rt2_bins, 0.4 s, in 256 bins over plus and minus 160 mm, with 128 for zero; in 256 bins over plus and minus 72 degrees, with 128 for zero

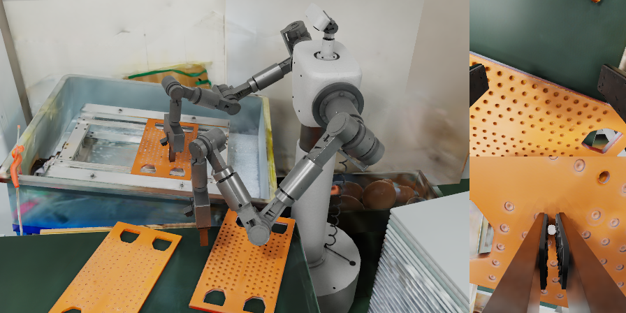R 579 -138 -19, 13 -3 -99, 24 -97 6, 5. L 478 429 80, -1 -1 -100, 4 -100 1, 94. Camera 504 1620 1180, -9 -82 -56, -99 11 0

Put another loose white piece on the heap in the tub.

0 108 128 147 127 128 140 255 128 128 128 128 128 128 0
